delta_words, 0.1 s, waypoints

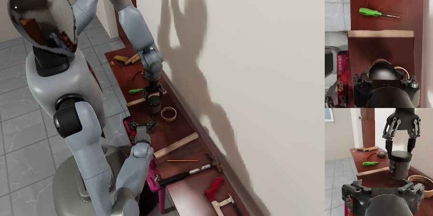R -109 1119 785, -5 35 94, 100 0 5, 103. L -50 1075 862, 0 100 0, 92 0 39, 72. Camera 1201, 0 80 60, 100 0 0

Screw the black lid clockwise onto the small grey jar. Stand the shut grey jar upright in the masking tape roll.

R left 2 up 5 near 7 tipaway 0 open 1 L right 35 near 7 cw 2 tipright 1 close 42
